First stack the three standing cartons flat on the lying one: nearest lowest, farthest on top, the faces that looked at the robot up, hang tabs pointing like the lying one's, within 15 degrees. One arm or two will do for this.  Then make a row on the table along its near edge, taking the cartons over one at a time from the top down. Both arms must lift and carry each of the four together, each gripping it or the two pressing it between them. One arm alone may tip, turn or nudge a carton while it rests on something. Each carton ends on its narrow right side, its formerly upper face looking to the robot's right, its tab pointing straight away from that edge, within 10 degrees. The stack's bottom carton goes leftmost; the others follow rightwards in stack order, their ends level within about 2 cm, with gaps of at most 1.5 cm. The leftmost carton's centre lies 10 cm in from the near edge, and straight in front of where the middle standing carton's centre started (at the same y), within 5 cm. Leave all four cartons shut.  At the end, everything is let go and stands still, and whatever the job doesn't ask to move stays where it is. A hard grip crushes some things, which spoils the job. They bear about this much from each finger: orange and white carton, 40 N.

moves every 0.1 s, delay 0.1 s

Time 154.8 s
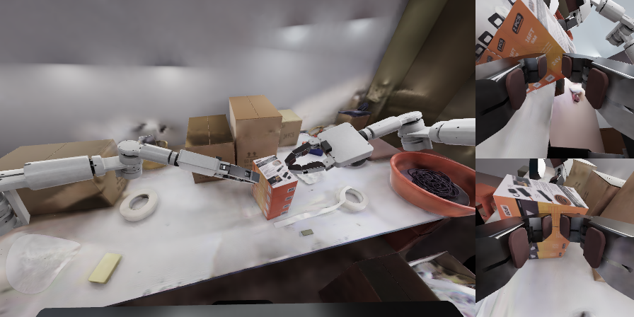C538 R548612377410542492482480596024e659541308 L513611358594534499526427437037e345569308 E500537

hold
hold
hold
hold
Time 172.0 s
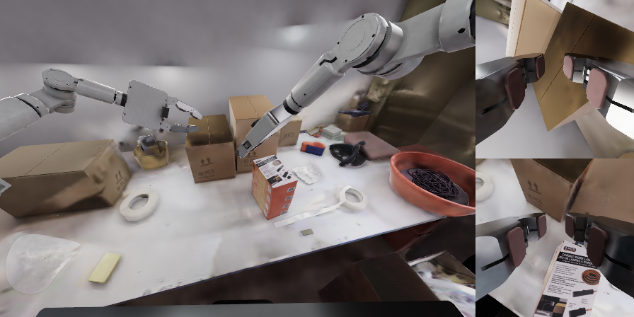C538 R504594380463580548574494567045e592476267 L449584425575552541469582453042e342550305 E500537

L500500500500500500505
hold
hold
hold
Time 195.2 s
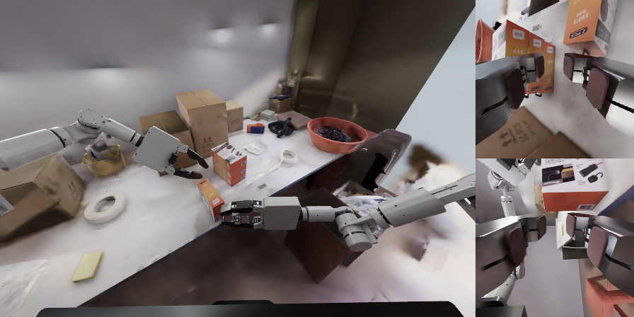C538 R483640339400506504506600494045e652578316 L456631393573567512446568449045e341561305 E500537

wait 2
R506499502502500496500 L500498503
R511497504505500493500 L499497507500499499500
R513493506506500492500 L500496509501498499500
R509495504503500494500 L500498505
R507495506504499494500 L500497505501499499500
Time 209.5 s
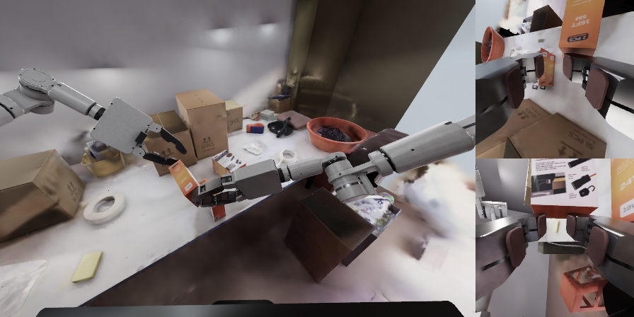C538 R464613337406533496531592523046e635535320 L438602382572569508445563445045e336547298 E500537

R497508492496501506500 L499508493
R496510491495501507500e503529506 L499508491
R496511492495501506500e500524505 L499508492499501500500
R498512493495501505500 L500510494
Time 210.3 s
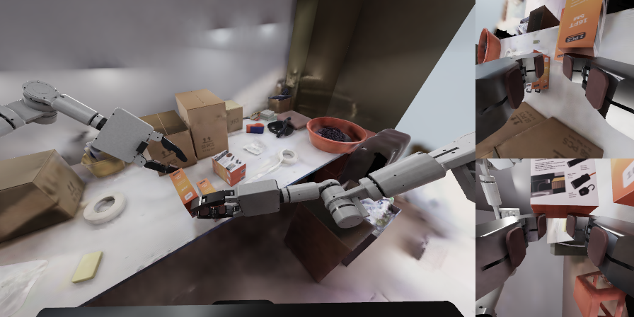C538 R462621332402517496517598512046e637556324 L439610378572569507445563446045e332550295 E500537

R500512498497501503500e495512502 L501509497
R501511499e494507502 L501509499
R502512501499500502500 L503512500501500500500
R502512502498501502500 L503513501
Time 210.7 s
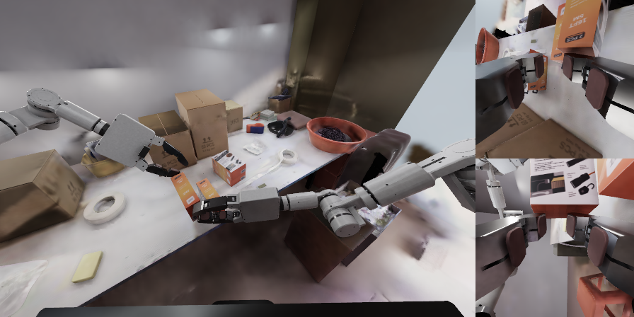C538 R463626332401513496512599509046e636562324 L439614377572569508445564446045e331553294 E500537

R502513501 L503512500500499499500
R502511501499500502500 L503511500
R502510501 L502509500501500499500
R502509502499500501500e495505501 L502508500
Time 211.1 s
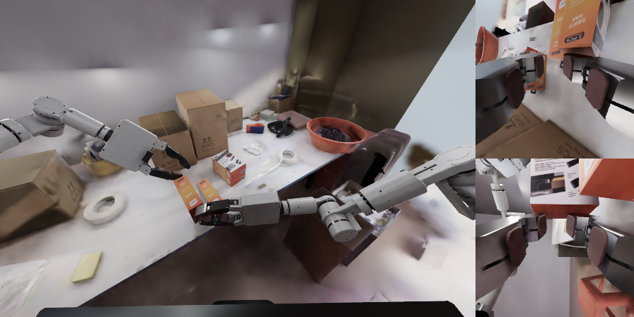C538 R464631332401510497510599507046e636568324 L440619378572568509445565447045e330555293 E500537

R501507501 L501508500
R501508500499500501500 L502507500
R501507500 L502506500
R501506501 L502506500
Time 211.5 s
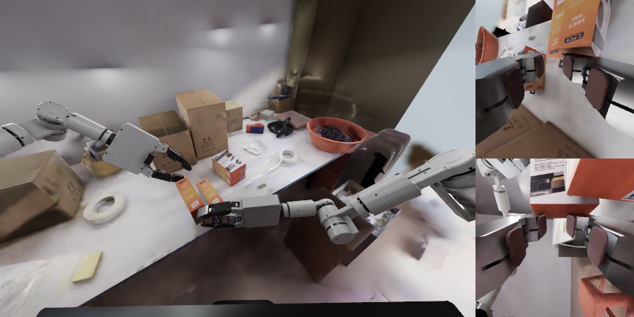C538 R464634332400509497508599506046e634570325 L441622378573568510446566448045e329557293 E500537

R501505501499501501500 L502505500500499500500
R500504500 L501504499
R500504500 L501503499
R501503501 L501503500
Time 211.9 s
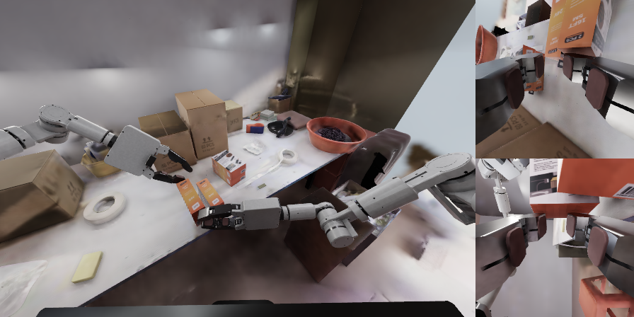C538 R464636332400508497508600505046e634573324 L441624378573568510446566447045e329558292 E500537

R501503501 L501504500501500499500
R501503501 L501503500
R501503501 L501503500
R500502501 L501503500
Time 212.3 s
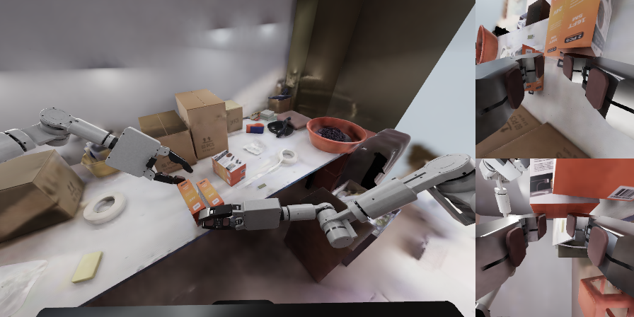C538 R465638333400508497508600505046e634574324 L442625379573567511446567448045e329559292 E500537

R500502501 L501502500
R501502501 L501502500
R501502501 L501503500
R501503501 L501503500
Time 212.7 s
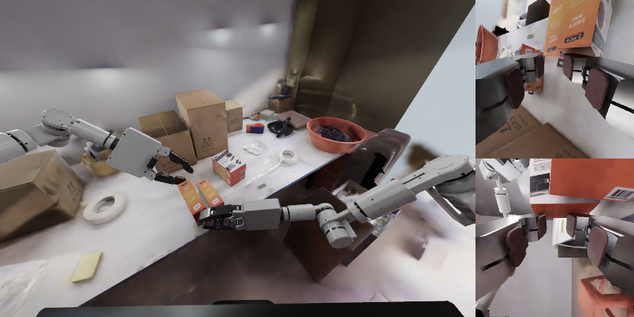C538 R465638333400508497508600505046e634574324 L442626379573567511446567448045e329559292 E500537

R500503501 L501502500
R500502501 L501502500
R501502501499500501500 L501502500
R501502501 L501502500
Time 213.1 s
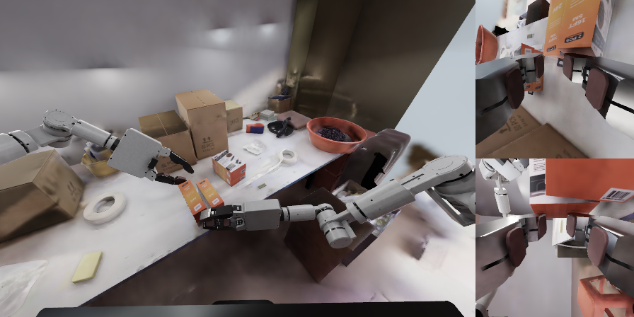C538 R465639333400507497507600505046e634575324 L442627379573567511446567448045e329559292 E500537

R500503500 L501502500
hold
hold
hold
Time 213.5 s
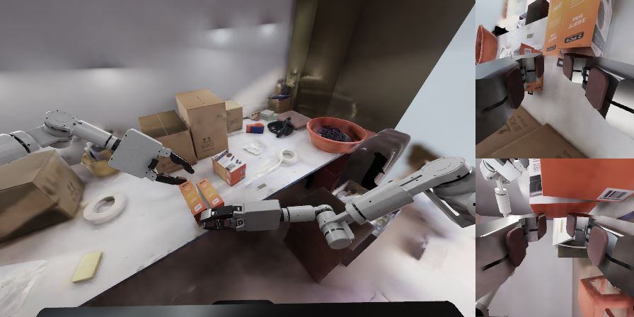C538 R465640333400507497507600505046e633576324 L442627379573567511446567448045e329560293 E500537

hold
R502502501497500500500 L502506501
R503504503494501500500 L504511503
R503505503494501500500 L504513503
R503504502494500500500 L504513503
R503503502496500500500 L504509501
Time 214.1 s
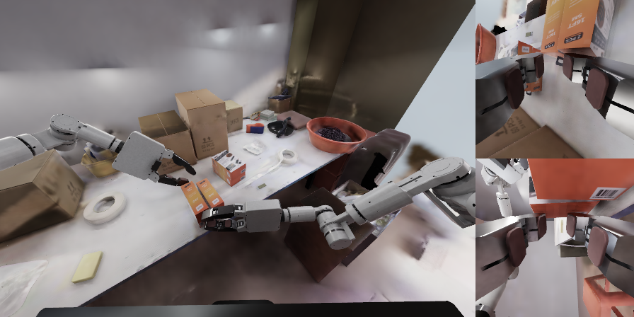C538 R466642334400507498507600497046e633576324 L444631381573567511447567449045e330561293 E500537

R501505501 L502508500
R500507500 L500507500
R500506500 L500507499
R500506500 L501506499
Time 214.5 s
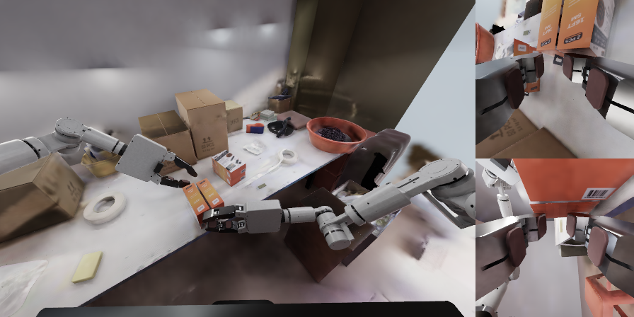C538 R467644335400507498507600495046e633577324 L444634381573567511447567449045e331562294 E500537

R502503497 L499503502
R503501495 L497501504
R504500495 L496501506
R503500496 L498500504
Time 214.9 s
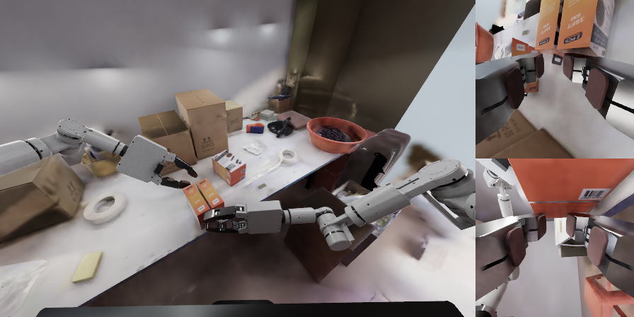C538 R468644334400506498507600495045e633578324 L444635382573567511447567448045e331563295 E500537

R502500496 L498500503
R502499496 L497499504
R503499496 L497499504
R503499496 L498499504
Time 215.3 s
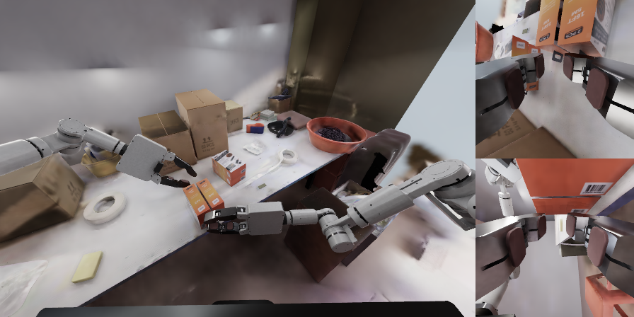C538 R469643333400506498506600495045e634578324 L443635383573567510447567448045e332563296 E500537

R502500498 L499499502
R501494498 L499494502
R501488497 L498489503
R501489498 L499489502
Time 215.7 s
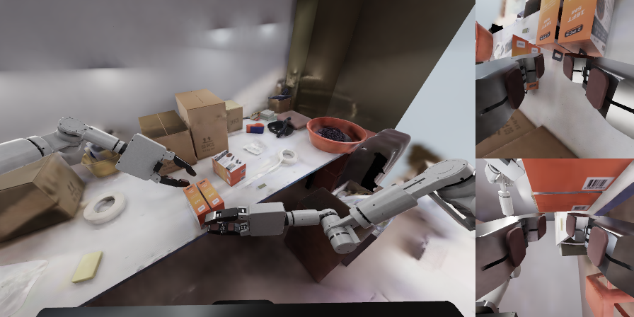C538 R469642332400506498507600495045e636577323 L442634384573567510446566448045e332562296 E500537

R501495500 L500494501
hold
hold
hold
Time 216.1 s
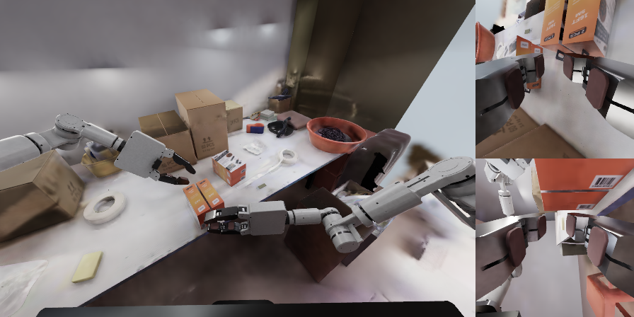C538 R470640331400506498507600495045e637574323 L442632384573567510446566448045e333561297 E500537

R506499501502500497500 L500500504501499499500
R511498503504500494500 L501499508
R514496504505500493500 L502499509501498500500
R514496504505499493500 L502500509
R510497504503500496500 L502500505
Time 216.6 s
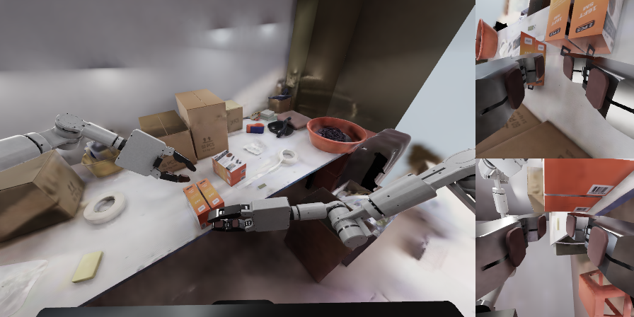C538 R474639333401515498515599501046e641566322 L443631387574566512448568448045e333561297 E500537

R509497504503500496500 L502499506501499499500
R512497504505499494500 L502499508
R513496506506500493500 L502499508501498500500
R513495506505500493500 L502499509
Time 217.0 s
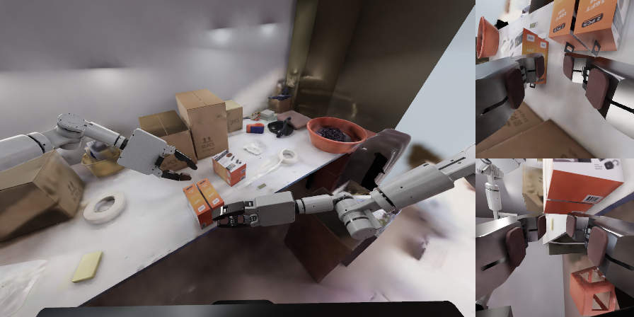C538 R479638334403523499523597507046e644557321 L443631390574566515449568448045e334561298 E500537

R509496504503500496500e500477497 L502499505
R509497506504499495500e498476497 L502500507501499499500
R510497507505499493500 L502500509
R511495509506499493500 L502500509501499499500
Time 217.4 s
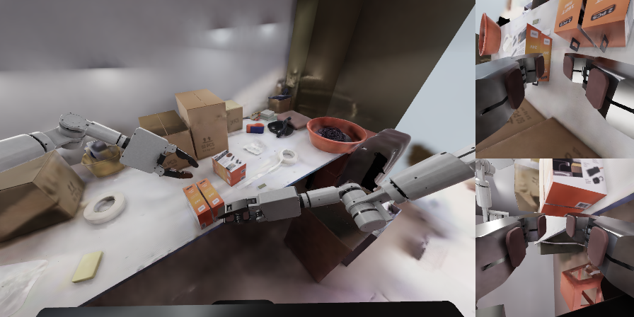C538 R483638337405532500531594513046e645547319 L444630393574565517451569448045e334562298 E500537

R511496508506499494500 L503499509501498500500
R507498505504500496500 L502500506
R506497506504500496500 L502499505
R508497509505499494500e494475494 L502499508501499499500
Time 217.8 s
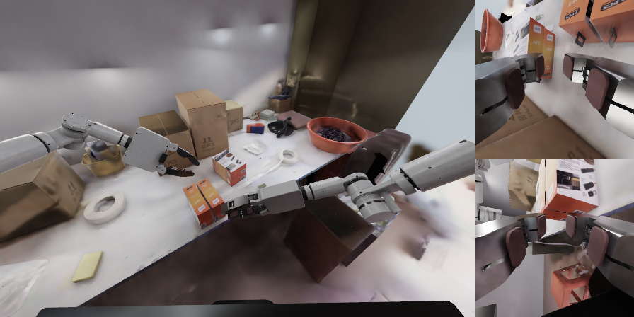C538 R487636340408539502539590520046e646538316 L445630396574565519452570447045e335562299 E500537

R510496511506499493500e492471493 L503499510
R510497510507499493500 L503500509501498499500
R505498506504499496500 L501500506
R504498506504499496500 L501500505
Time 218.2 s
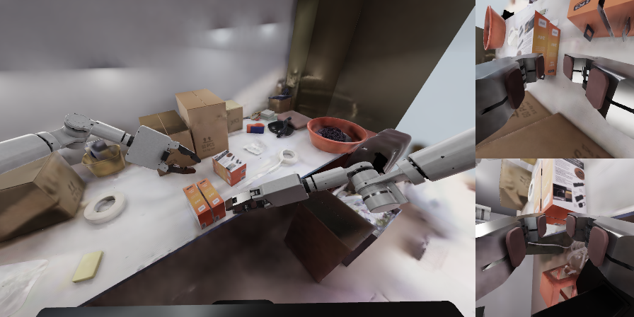C538 R491635344412547504546584528046e645529313 L446630401574564521454571448045e336562300 E500537

R506499510506499494500 L502499508501499500500
R507497512506499493500 L503499509
R507497511506499493500 L502499509501499499500
R504499507504499496500 L501500506
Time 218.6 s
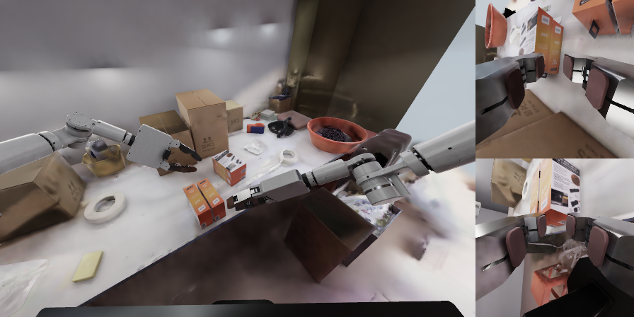C538 R493634347416554507553578534046e642522311 L447629403574563523455572448045e337562301 E500537

R503499507504499496500 L501501505500499500500
R505500511506499494500 L502499508501498500500
R505498513507499493500 L503499509
R504499510505500495500e486483495 L502500507
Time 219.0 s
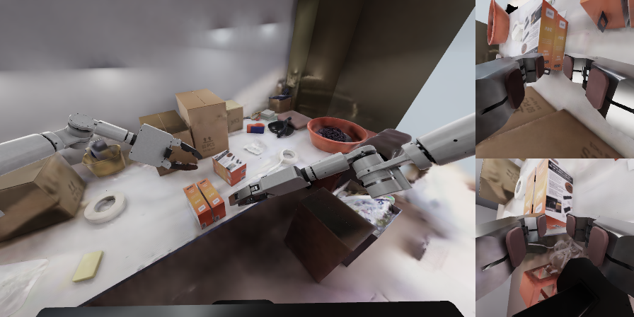C538 R495634351420560510558571541046e638516309 L447629407574562525456573448045e338563302 E500537

R503499510505499495500 L502500508501499500500
R504500511505499493500 L503499509501498499500
R505499513506499493500 L503499509
R503499510505499495500e492491496 L502500507501499500500
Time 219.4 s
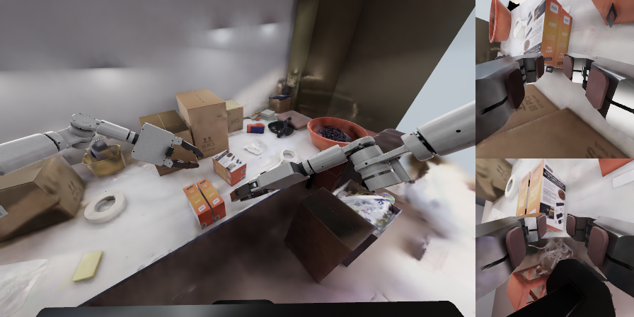C538 R497634356426565514563562547046e631508307 L448628410574562527458574448045e339563303 E500537

R503500510505499494500 L502500507
R504500512506499493500 L502499508501499499500
R504500513507499493500 L503499509
R504500511505499494500 L502500507501499500500
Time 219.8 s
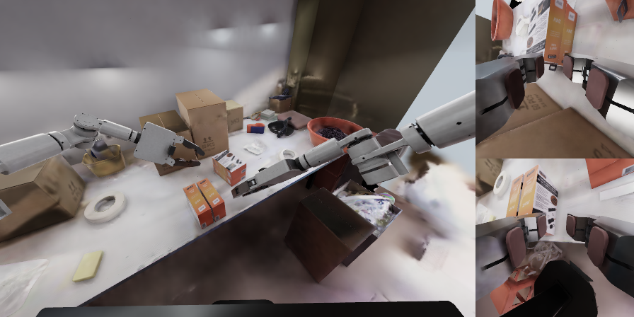C538 R499634361432571519568551552046e626503304 L449628414574561529459575448045e340564304 E500537

R503500510505499494500 L502500508501498500500
R504501513506499493500e483490494 L502499508
R504500513506498493500 L503499509501499499500
R504500510505499494500 L502500507
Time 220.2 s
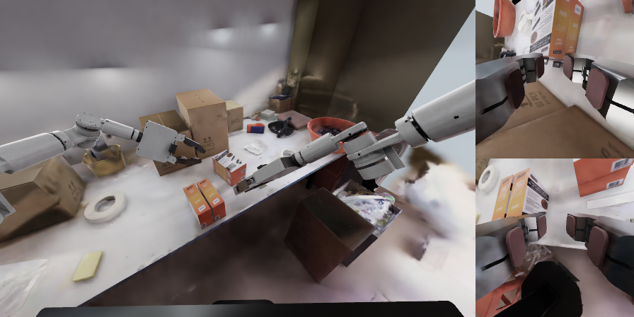C538 R501634366439575524572540557046e619498302 L450627417574560531460576448045e342564305 E500537

R504500510505499494500 L502500507501498500500
R503501511505499494500 L502499509
R504501514506499493500 L503499508501499499500
R503500510505499494500 L502500508
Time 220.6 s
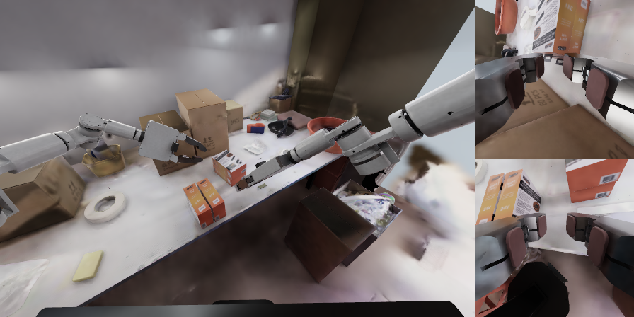C538 R502635371445578529574529561046e611494299 L451627421573559534462577448045e343564306 E500537

R504500509505499494500 L502500506
R504501510505499494500 L502499508501499500500
R503501509505499494500 L502500507
R503500508504499495500 L502500506501499500500
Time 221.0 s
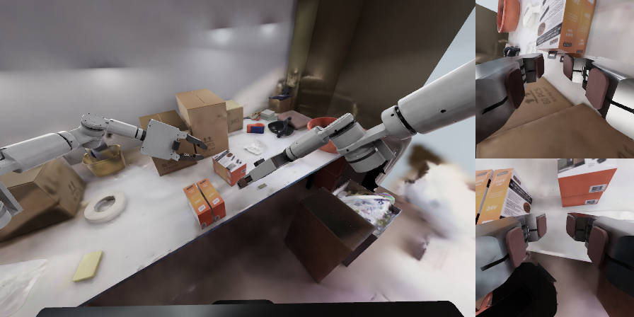C538 R504635375452580534575518564046e603491296 L451626424573558536463578449045e344565307 E500537

R503500507503499496500 L501500506
R503500508503500496500 L501500505500499499500
R502501506503500496500 L501500505
R502501505503499496500 L501500504500499500500
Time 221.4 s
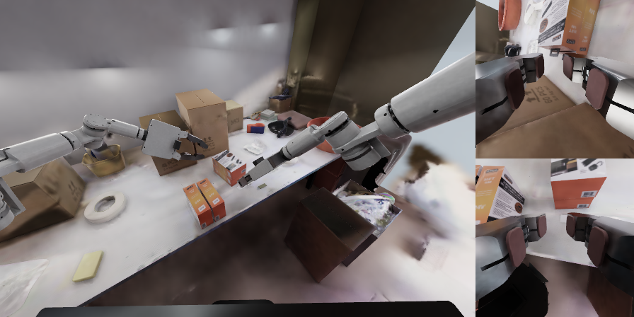C538 R505635379456582538575510565046e596489293 L452627426573558537464578449045e345565308 E500537

R502500505503499497500 L501500503
R502500505502500497500e496500499 L501500503
R502501504502500498500 L501500503501499500500
R502501505503499497500 L501500504
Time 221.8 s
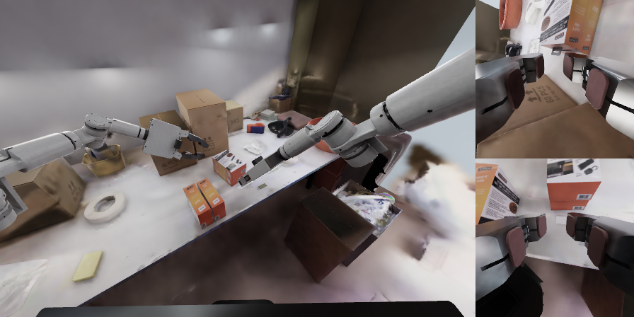C538 R506635381460582541576504565046e593489292 L452626428573557538465579449045e346565308 E500537

R501501502e487498494 L501500503
R501500503501499498500 L501500501
R501500503 L500500502
R501500502501500499500
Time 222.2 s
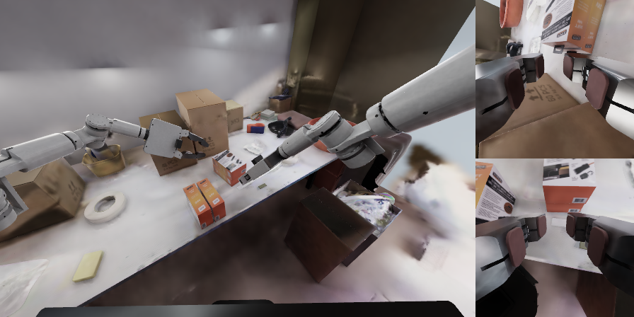C538 R507635383462582543575500566046e590488290 L452626429572557539465579449045e346565308 E500537

R501501502 L501500502
R501501501501500499500
R500500502501499498500 L501500501
R500501502 L500500501501499500500
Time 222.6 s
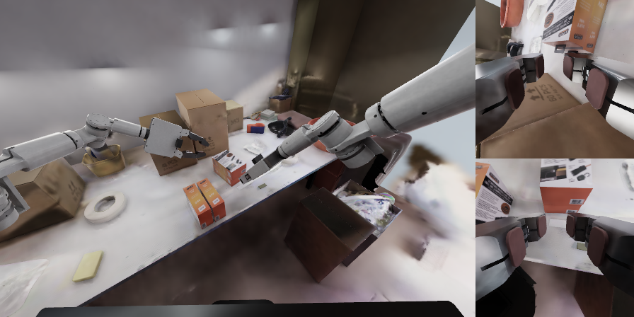C538 R507635384463582544575498566046e589488290 L453626430572557539466579449045e347565309 E500537

R502501502501500499500e501501501 L500500502
R501500502502500499500e502501502
R500501502 L501500501
R500502501500500499500 L501500502
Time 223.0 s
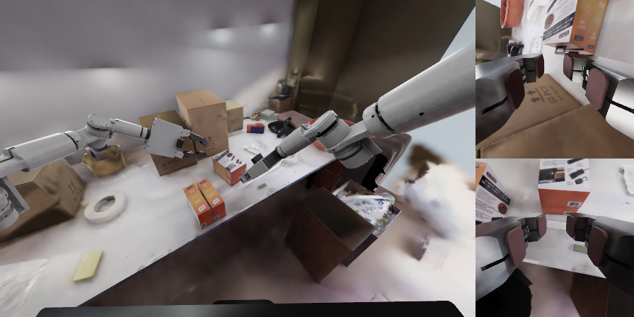C538 R508634386464581546574495567046e587488289 L454626430572557540465579450045e347565309 E500537

R501501501501500498500
R501500501e499500500 L500501501
R500500501e502501502 L500500501
R501500502
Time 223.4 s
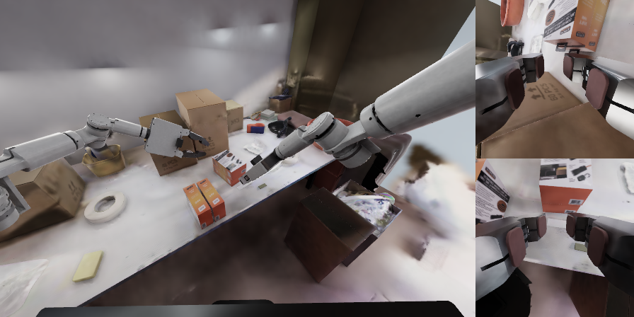C538 R507635385466582546574494567046e585488289 L453626431572557540466579449045e347565309 E500537

hold
hold
hold
R497503504 L505503502
R494507508501499499500 L510507504
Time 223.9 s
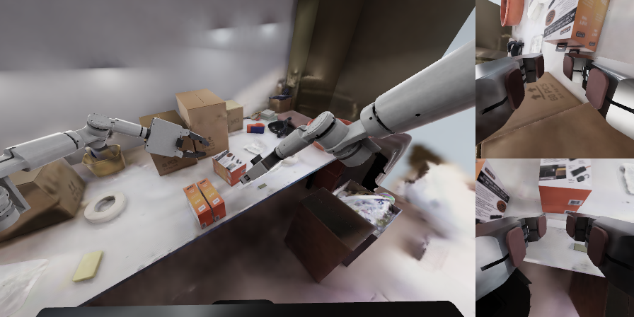C538 R508635386466582546574494567046e585489289 L453626431572557540466579449045e348566309 E500537

R493509508 L512509504
R493508507 L511508504
R493508508 L512508503
R493508508 L512508503500500499500
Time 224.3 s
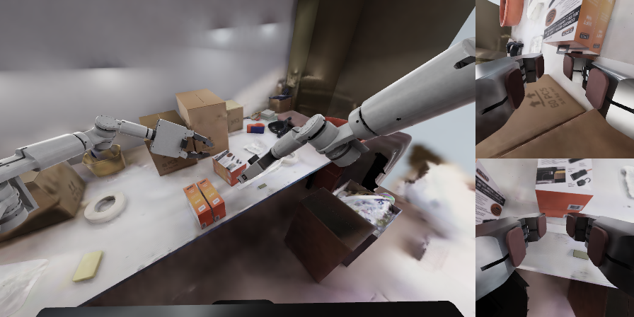C538 R505638390466582547574492567046e583492292 L458629433572557540466579449045e351567311 E500537

R494508508 L511508504
R494507508 L510508503
R496506505 L507505502
R496503504 L505503497
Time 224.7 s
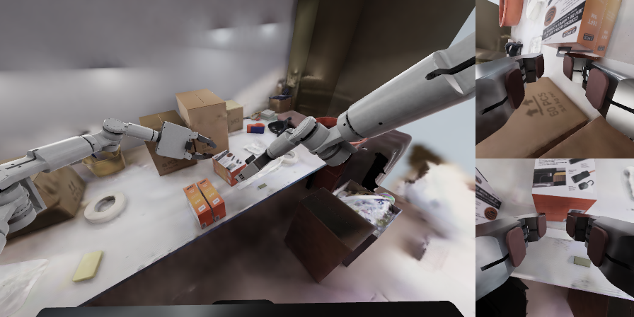C538 R502640393466582547573492567046e579495295 L462632434573556540467579449045e354569313 E500537

R495501506 L505501494
R495500506 L505500494
R496499505 L505500495
R496499504 L504500495
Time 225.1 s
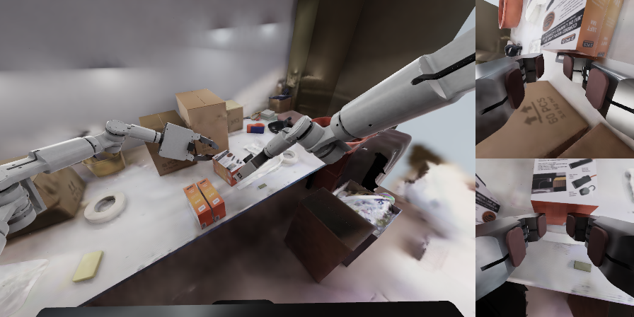C538 R501641395466582547574492567046e576496295 L465633433573556540466580450045e353569313 E500537

R496499503 L503500496
R498498502 L502498497
R500496501 L501496499
R500492500 L501493500
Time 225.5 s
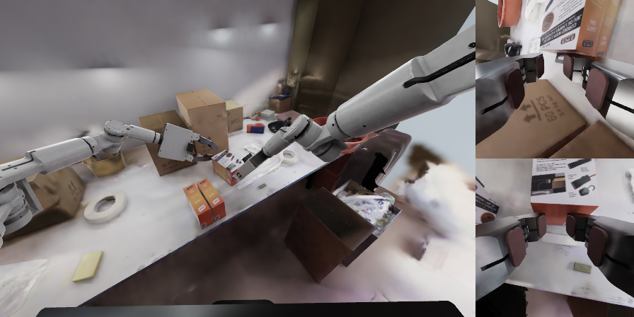C538 R500641396466582546574492567046e574496294 L464633432572556541466580450045e352569312 E500537

R500489501e501495495 L500490500
R500488501e502495495 L500488499
R500487501 L501487499
R500492501 L501492500
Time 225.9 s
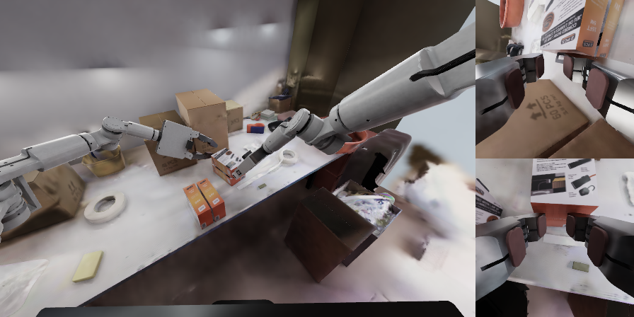C538 R500637396466582546574493567046e573495292 L464628432572556541466579449045e352567312 E500537

R500497501 L500498500
hold
hold
R497497496498499502500 L498497495499500500500
R494495492496499504500 L495494491498500500500
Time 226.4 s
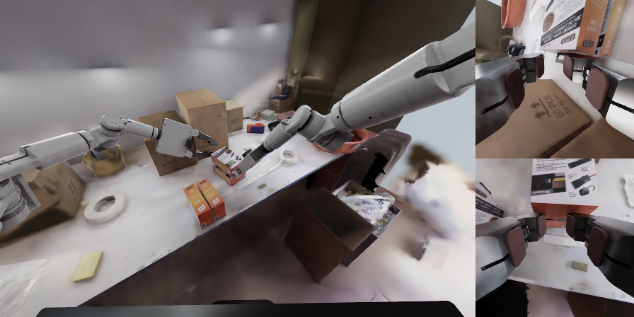C538 R500635395466582546574493567046e574494290 L464627432572556541466579449045e351565312 E500537

R494493492495500505500 L493492490
R495493492495500505500 L493492490498501500500
R496494494496499504500e516499506 L495494492
R495494493496499504500e516500507 L495493493499501501500
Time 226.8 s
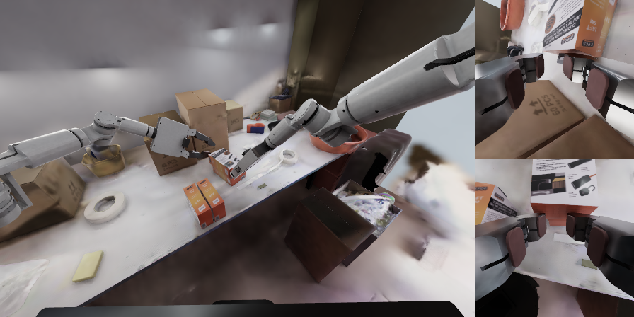C538 R497633391460583539573503568046e578493292 L461624428572558538466578448045e349563310 E500537

R494494491496500505500 L494493491
R493494490496500505500 L494493490498501500500
R493494490495500504500 L493493490
R493493490495500504500 L493492490498501500500
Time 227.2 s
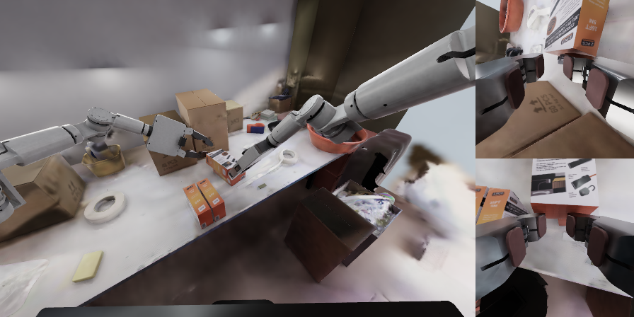C538 R495631387454583533572513568046e583493294 L459621424572559536464577446045e347561309 E500537

R496496495498500503500 L496495494
R496496495498500503500 L496495494
R494494491496500503500 L495495491499501501500
R493493490496501504500 L494494490498502501500
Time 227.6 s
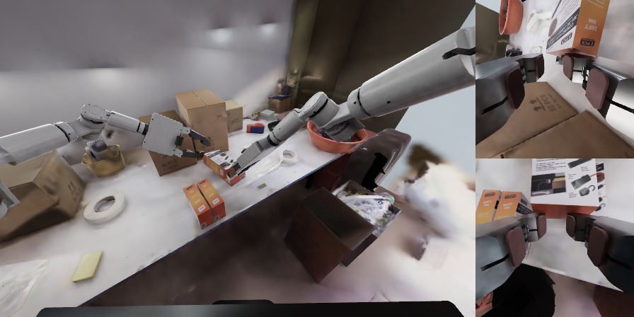C538 R492629383451582529572519567046e586493294 L457619420573560534464575445045e345559307 E500537

R493494491497501504500e510499502 L494492491
R493494490497500503500 L494493491499501500500
R492494490496500503500 L493494490498502501500
R493494490496501504500 L493493491
